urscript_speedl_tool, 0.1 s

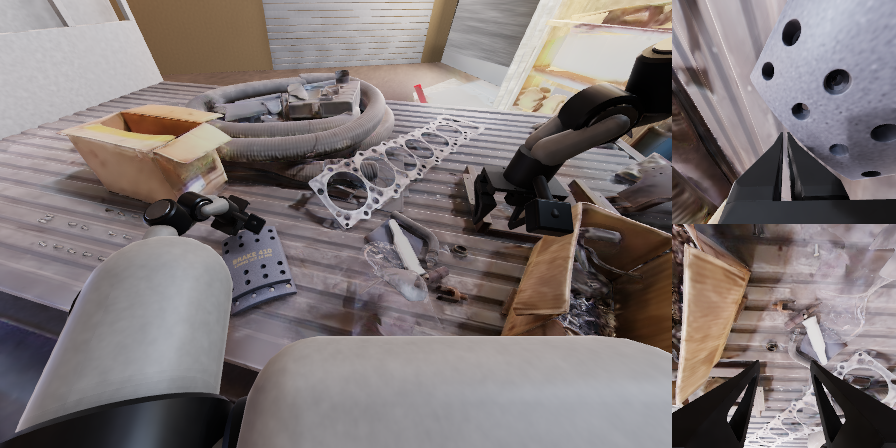R 291 293 295, 0 100 0, -98 0 20, 59. L -266 498 475, 18 91 36, -41 41 -81, 4. Base. Camera 536, 0 72 70, 100 0 0

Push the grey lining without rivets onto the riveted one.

speedl(in_tool([0.000, 0.000, 0.000, 0.00, 0.00, 0.00]), a=5) # right
rq_move(85) # right
speedl(in_tool([0.021, 0.011, -0.021, 0.02, -0.05, -0.03]), a=5) # left
rq_move(241) # left
set_base([0.000, 0.000, 0.00])
